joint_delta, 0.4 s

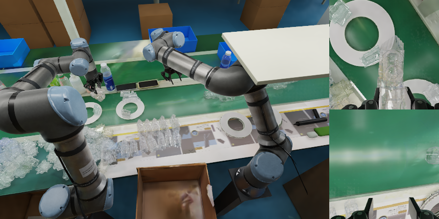R joints -52 -129 -53 -111 83 37, 610 -161 205, -24 -34 -91, 9 -94 33, 52. L joints -87 -108 -89 -73 90 -52, 612 329 197, 0 0 -100, 82 -58 0, 37. Camera -221 47 960, 63 -10 -77, -16 -99 0

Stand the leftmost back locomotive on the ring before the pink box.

L579427585488496291463
